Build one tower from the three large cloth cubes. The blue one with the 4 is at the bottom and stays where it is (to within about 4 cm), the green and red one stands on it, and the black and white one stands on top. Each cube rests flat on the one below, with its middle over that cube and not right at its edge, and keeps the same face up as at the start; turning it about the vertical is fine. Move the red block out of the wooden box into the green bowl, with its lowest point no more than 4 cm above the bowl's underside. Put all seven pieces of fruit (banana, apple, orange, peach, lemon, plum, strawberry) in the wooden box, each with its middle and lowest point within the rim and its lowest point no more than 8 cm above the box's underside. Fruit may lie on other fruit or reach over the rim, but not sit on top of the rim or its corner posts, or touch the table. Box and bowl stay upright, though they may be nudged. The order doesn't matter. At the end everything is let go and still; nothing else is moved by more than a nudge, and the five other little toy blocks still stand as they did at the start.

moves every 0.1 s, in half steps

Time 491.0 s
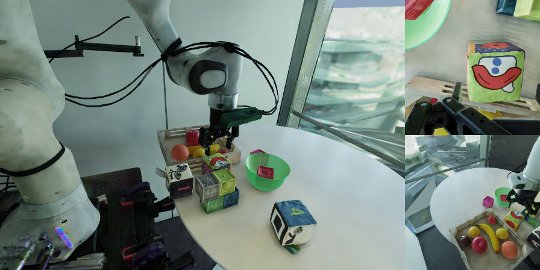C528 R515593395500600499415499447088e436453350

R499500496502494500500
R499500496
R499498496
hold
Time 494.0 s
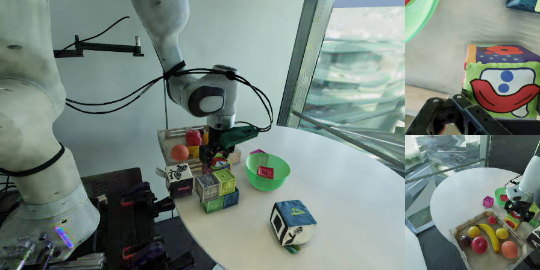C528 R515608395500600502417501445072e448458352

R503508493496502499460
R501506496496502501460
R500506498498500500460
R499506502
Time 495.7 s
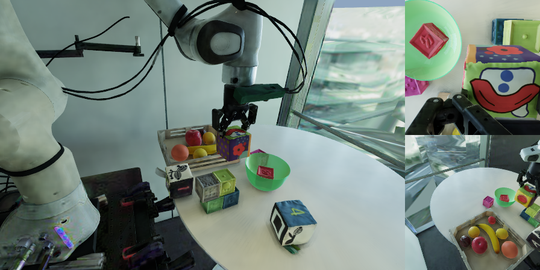C528 R526571381502600498408501461072e427451344

R602468377505532505490
R611504371505530505490
R615530372505528505490
R618544375503526505490
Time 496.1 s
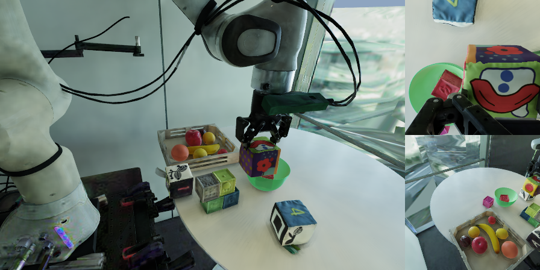C528 R539570363501600498403501477072e433452342

R620544383503522503490
R622540389502516501490
R608538410504508499490
R594536430
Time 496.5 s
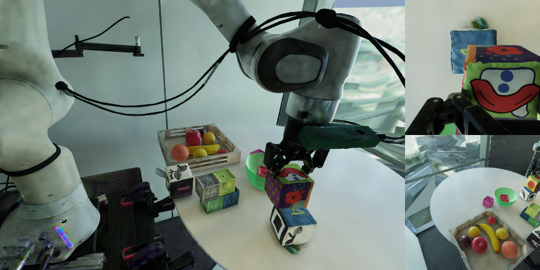C528 R555579342499600498401499489072e450458340

R570536459
R555532481506496499490
R531524499506496499490
R515516511506496499490
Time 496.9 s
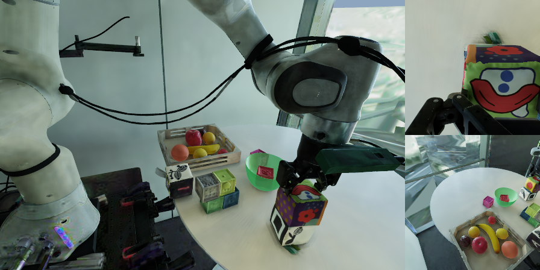C528 R561587338499600497401498490072e458462339

R509502512505496497490
R507492511505496497490
R507490511505496497490
R505490511506496499490
R505490511506496499490
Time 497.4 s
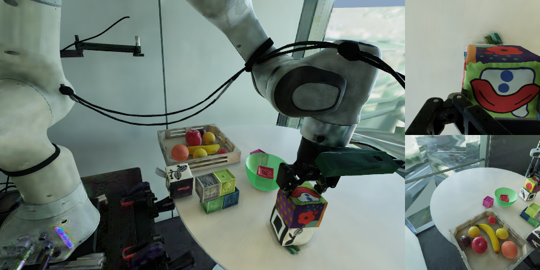C528 R561588338499600497401498490072e459463339

R505490511506496499490
R505490511506498499490
R504490509506500499490
R503492505
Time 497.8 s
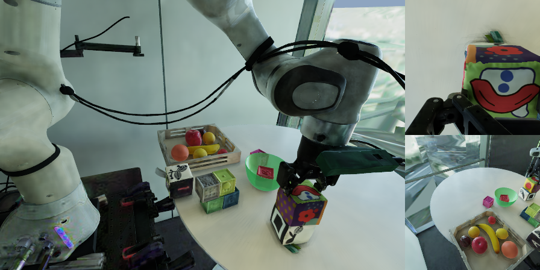C528 R562588339499600498401499488072e459463339

R500492502
R500494500
R498494499
R498496500
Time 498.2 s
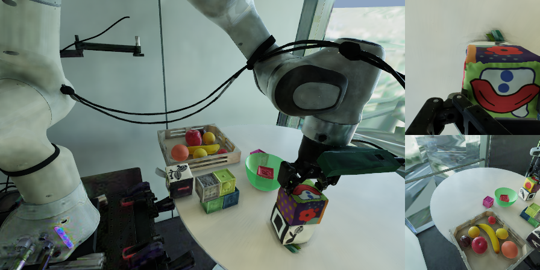C528 R562587339500600500401500489072e459463339

R496496501
R496496501
R496496499
R496498499
R496500499
R496500499
R496500499
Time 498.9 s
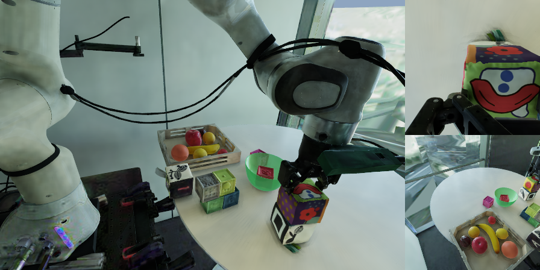C528 R563587339500600500401500489072e459463339

R496500499500500500516
R496500499500500500516
R496500499500500500516
R496500499500500500509
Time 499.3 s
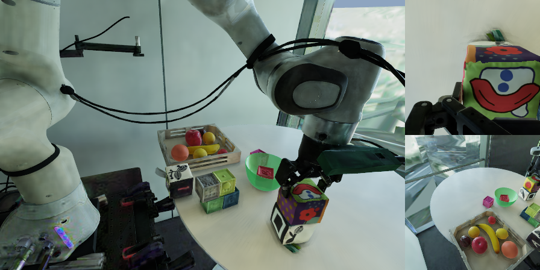C528 R562587339500600500401500489088e458463339

hold
hold
hold
hold
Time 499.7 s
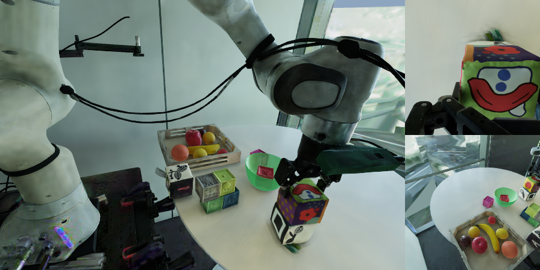C528 R562587339500600500401500489088e458462339

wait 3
R494476501
R486450503
R464426513
R442410524
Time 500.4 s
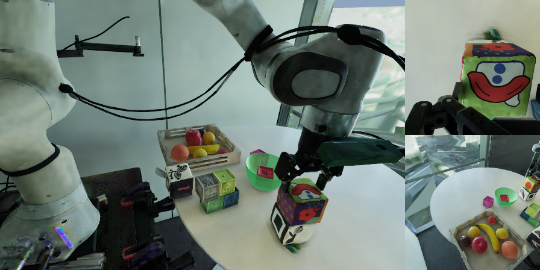C528 R560581339500600500401500488088e454460339

R402426546500496502500
R370450566500494502500
R341482583499492502500
R326504591498492500500
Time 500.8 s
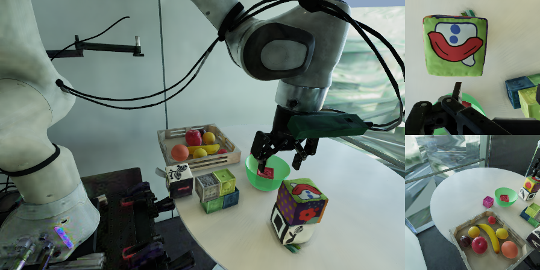C528 R544573348499600501401499484088e439454340

R322518590498490499500
R325522585499490496500
R327526578499490494500
R331526575501490494500
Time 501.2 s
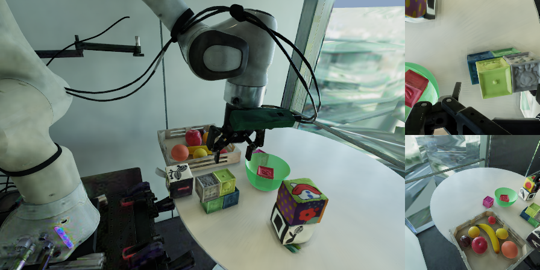C528 R518578362496600500403497476088e421450341

R337530574500490492500
R339536575500490492500
R356548569500492492500
R372558566500494492500
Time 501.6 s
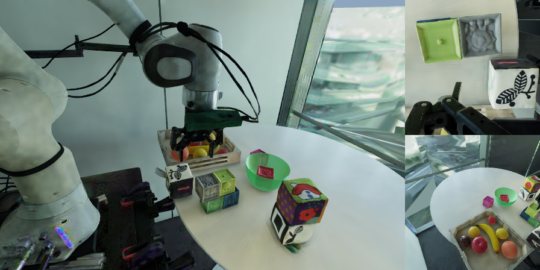C528 R494585372497600499405497470088e407450340

R404554545503498493500
R431548529503500493500
R465526517
R489510513
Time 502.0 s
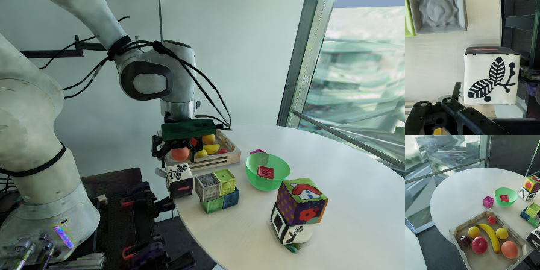C528 R482593375498600499405498468088e403450339

R502498516
R509494519
R509492519
R507494519
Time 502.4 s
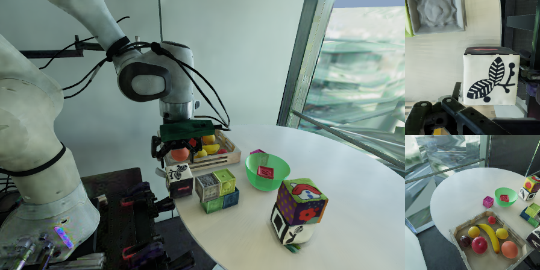C528 R482593376499600500405499468088e402450339

R506494515
R503496512
R503498505
R503498503
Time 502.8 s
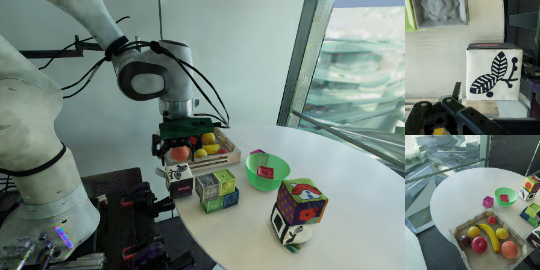C528 R482592377500600500405500469088e402450339

hold
hold
R507522504499498502500
R512542507
R512564507
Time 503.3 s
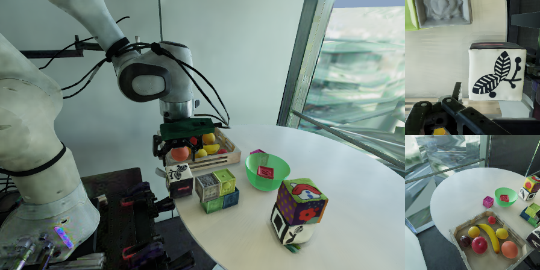C528 R483594378502600501405502469088e405450340

R507582504
R504580501
R504574499497496505500
R505562497
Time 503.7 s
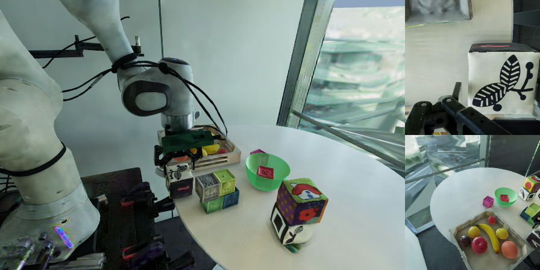C528 R483603379501600501405501469088e417450344

R507552496
R502534491
R497520488
R497512488
